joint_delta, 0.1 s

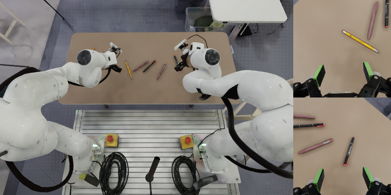R joints 19 -17 4 -156 1 173 -18, 481 -206 140, 51 20 -84, 62 -76 20, 81. L joints -20 -17 -1 -156 0 170 14, 476 218 117, 46 -20 -86, -54 -83 -10, 81. Camera -146 5 1041, 40 1 -92, 0 -100 -1

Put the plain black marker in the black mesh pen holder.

R483521513525490478521495 L519518478524514476463495
